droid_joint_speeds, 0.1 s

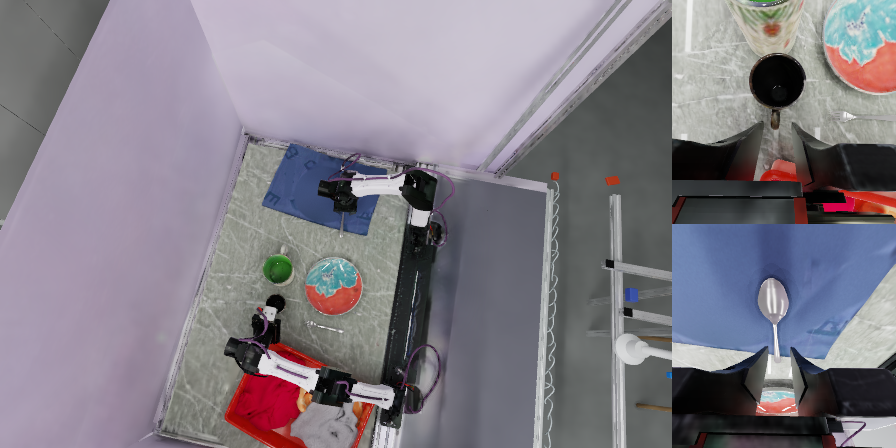R joints -2 98 66 -57 10 82, 295 -312 52, 0 -18 -98, -99 -10 1, 34. L joints -6 137 119 -65 50 79, 469 143 75, 0 -78 -63, -100 -1 1, 44. Camera 238 148 1460, 6 -27 -96, -98 -20 0

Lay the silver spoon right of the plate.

[-0.02, 0.04, -0.14, 0.19, -0.01, -0.04, 0.61, 0.18, 0.08, 0.41, -0.51, 0.01, 0.26, 0.50]
